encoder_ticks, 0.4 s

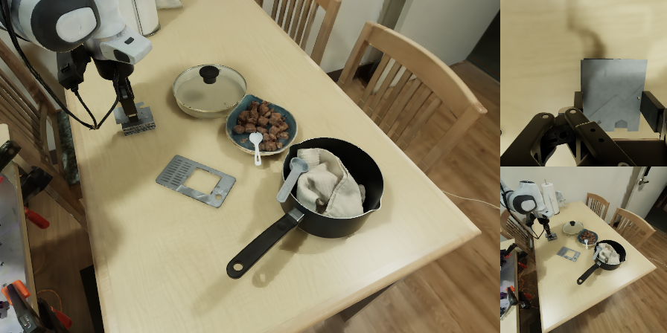R joints 34 22 1 -148 0 170 36, 354 249 55, 0 0 -100, 0 100 0, 59. Camera 372 -392 586, 27 55 -79, 92 -40 4
2433,2295,2058,366,2044,3980,2455,59

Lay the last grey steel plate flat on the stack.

2433,2323,2056,390,2047,3985,2465,46
